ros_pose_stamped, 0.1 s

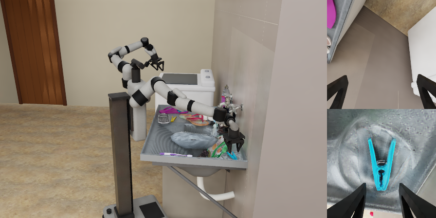R 357 -686 43, 9 -3 -100, 97 -20 9, 42. L 340 339 288, 38 -8 -92, -11 99 -13, 89. Base. Camera -535 -1818 792, 36 87 -34, 92 -39 0
right_pose: {position: {x: 0.3570, y: -0.6859, z: 0.0430}, orientation: {x: 0.775, y: 0.630, z: 0.025, w: 0.039}}
right_gripper: {position: 0.0422}
left_pose: {position: {x: 0.3401, y: 0.3387, z: 0.2881}, orientation: {x: -0.065, y: 0.978, z: -0.054, w: 0.190}}
left_gripper: {position: 0.0892}
base: {forward: 0.0000, left: 0.0000, turn_left: 0.000}

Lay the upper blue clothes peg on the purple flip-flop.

right_pose: {position: {x: 0.3580, y: -0.6863, z: 0.0431}, orientation: {x: 0.775, y: 0.630, z: 0.028, w: 0.042}}
right_gripper: {position: 0.0434}
left_pose: {position: {x: 0.3401, y: 0.3387, z: 0.2879}, orientation: {x: -0.065, y: 0.978, z: -0.054, w: 0.190}}
base: {forward: -0.0001, left: 0.0001, turn_left: 0.000}
